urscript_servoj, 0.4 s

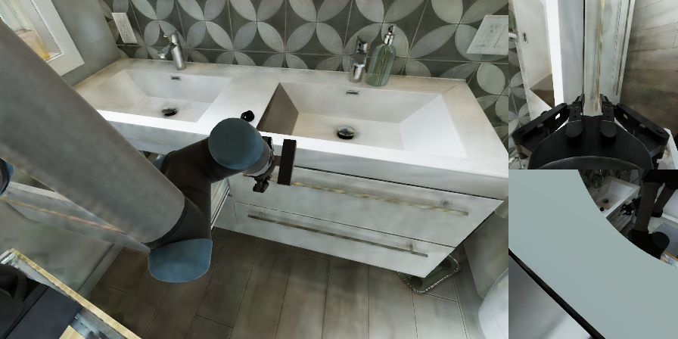R joints -245 -54 125 -179 -56 28, 473 -373 -12, 62 0 -79, -79 -4 -62, 32. Camera 28 -505 445, 66 26 -70, 30 -95 -6
servoj([-4.2803, -0.9453, 2.1781, -3.1202, -0.9765, 0.4852])
rq_move(159)

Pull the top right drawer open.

servoj([-4.2329, -0.6719, 2.0227, -3.2859, -0.9608, 0.5866])
rq_move(160)
